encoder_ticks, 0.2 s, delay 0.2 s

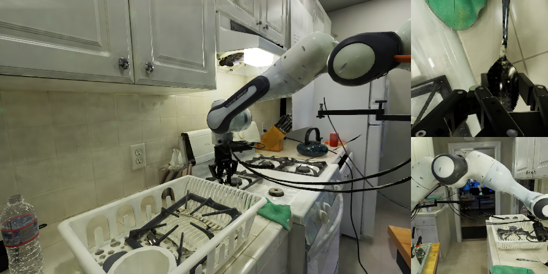R joints -9 50 -13 -75 12 119 10, 690 -217 61, -7 5 -100, 55 84 0, 40. Camera 397 534 385, 44 -88 -15, -89 -45 -3
1947,2613,1901,1200,2188,3403,2163,40

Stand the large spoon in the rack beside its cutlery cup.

2001,2326,1909,873,2178,3544,2056,0
